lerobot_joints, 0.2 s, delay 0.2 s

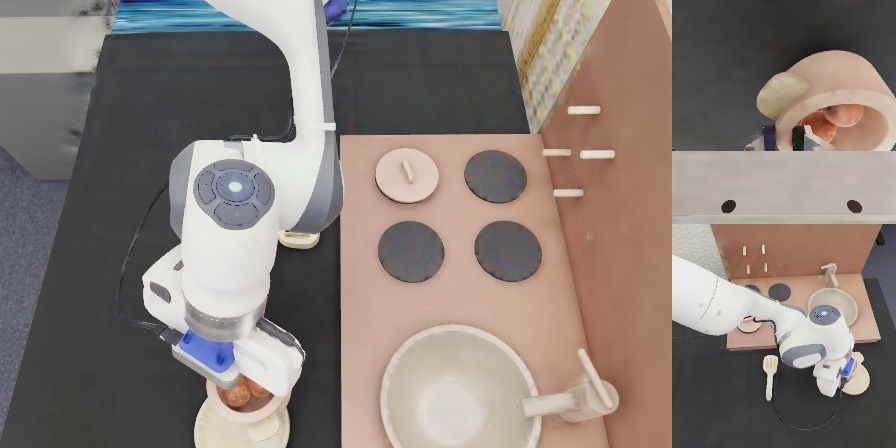R joints 2 51 -7 -83 -13 151 85, 780 -63 115, 32 -22 -92, 52 85 -2, 14. Camera 912 88 749, -45 -1 -89, 1 100 -1
{"j1.pos": 2.2, "j2.pos": 50.6, "j3.pos": -7.4, "j4.pos": -82.8, "j5.pos": -13.3, "j6.pos": 151.5, "j7.pos": 84.7, "grip.pos": 17}

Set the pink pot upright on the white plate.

{"j1.pos": -2.0, "j2.pos": 63.1, "j3.pos": -4.6, "j4.pos": -62.0, "j5.pos": -10.8, "j6.pos": 143.7, "j7.pos": 79.2, "grip.pos": 0}
